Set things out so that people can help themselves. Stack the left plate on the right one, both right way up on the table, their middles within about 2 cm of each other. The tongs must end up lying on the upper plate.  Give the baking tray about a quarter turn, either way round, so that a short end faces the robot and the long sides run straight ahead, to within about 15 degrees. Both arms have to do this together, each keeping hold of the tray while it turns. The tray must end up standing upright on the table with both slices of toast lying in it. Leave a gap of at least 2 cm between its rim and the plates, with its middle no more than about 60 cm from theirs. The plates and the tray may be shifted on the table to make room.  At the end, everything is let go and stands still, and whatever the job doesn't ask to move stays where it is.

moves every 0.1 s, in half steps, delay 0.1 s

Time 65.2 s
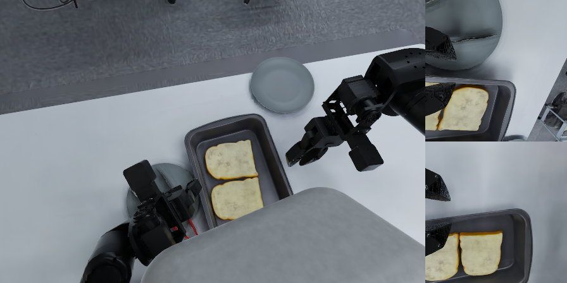C571 R554696299468591473408464485033e617617266 L481697285515584553587464533034e429649180

R517498526505514511500 L484500482501494492500
R515496526505514511500 L482500482501494492500
R517498524505514511500e517486490 L482500484501494490500
R515498524505514511500e517486490 L484500482501494490500
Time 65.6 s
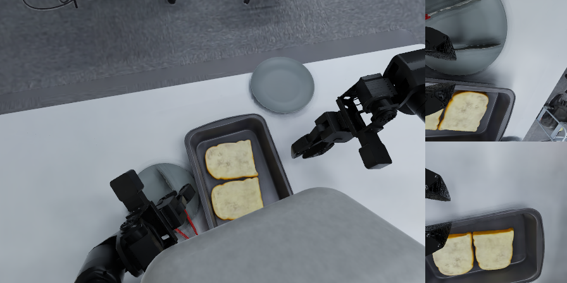C571 R556695304460589479410457491033e619617263 L479696282517582554584459536034e427646174

R519498526505512509500 L482502482501494492500
R513496526505512511500 L482500482499494492500
R515498526505514509500 L482500482499494492500
R517498524505514509500 L482498484501492492500
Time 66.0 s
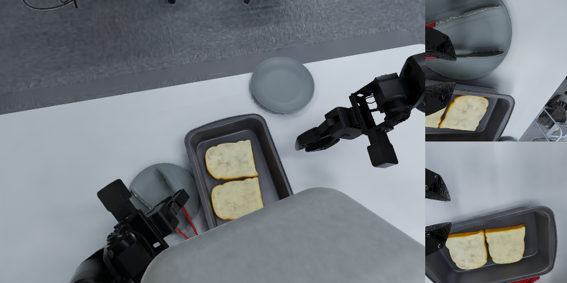C571 R559694309452587486413451497033e622616261 L476696279520581555579453539034e425642168

R515498524505514511500 L482500482501494490500
R515498526503514510500e513486492 L484500480501494490500
R515498526503514510500e515484494 L480502481501494492500
R519498524505512509500 L484500482501494492500
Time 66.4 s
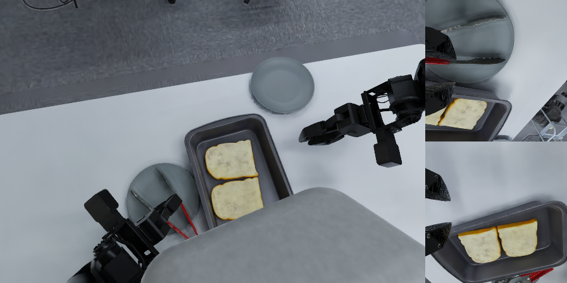C571 R562694315444582495417444505033e625615258 L472696275524578557573447542034e424636161

R517498524505512509500 L482500482501494492500
R517498524505514511500 L484500482499494490500
R515498526505514511500 L482502482499494492500
R517498524505514509500 L480502483501492492500
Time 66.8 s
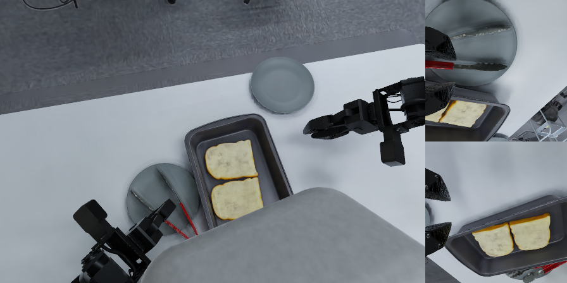C571 R565693320438578503422438510033e627614256 L469696272526577559568442545034e423631156

R515498526505514511500 L482502482501492492500
R517498524505512511500 L482504482501494492500
R517500524503512508500 L484504482501494490500
R517498524503514508500e509492493 L480506481499494492500
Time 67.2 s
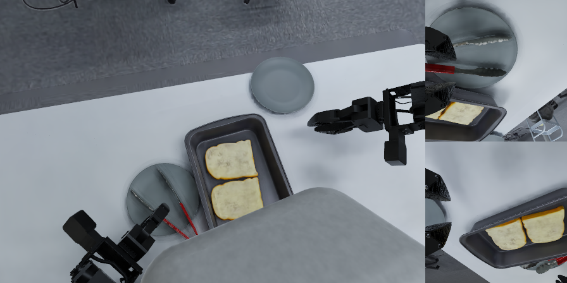C571 R567692326433573512428432514033e628614254 L466696269529574561562437547034e424626151

R515498526505514511500e509492493 L480508481499492492500
R518500520505512511500 L482508484501492492500
R515502522505512511500 L482510482499494490500
R517500524503514508500 L482510482499494490500
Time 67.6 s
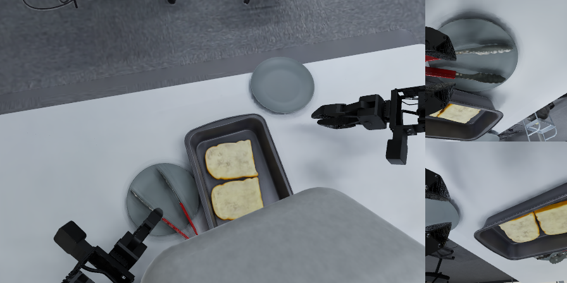C571 R570691331429567521435426518033e629613253 L463697266531571563555433549034e424622148

R517498524503514508500 L480510483499494492500e510484485
R515498524505514511500 L482510482499492492500
R517500524505514511500 L482510484501492492500
R517500522505512511500 L484512482501494492500
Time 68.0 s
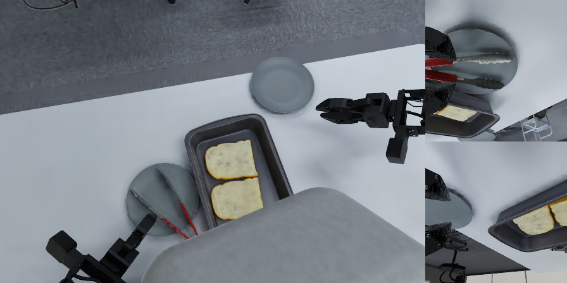C571 R573691336427561530443421521033e629614251 L460699263533569565549429551034e425619145

R515498524505512511500 L482514484501494492500
R511500524503512510500 L484514484499494492500
R506500515501508506500 L489510489499496494500
R506500515503508506500 L491506491500496496500
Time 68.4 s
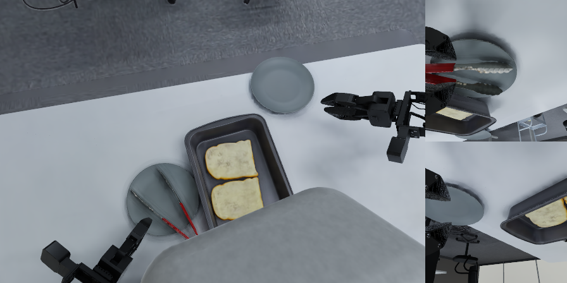C571 R576690340426556537449417523033e629615251 L457701261534567566544427552034e426617144

R506498517503508508500 L489506489501496494500
R507502513501508506500 L490508487499496494500
R506500515503508506500 L489510489498496496500
R506498515503508506500 L491508491500496496500
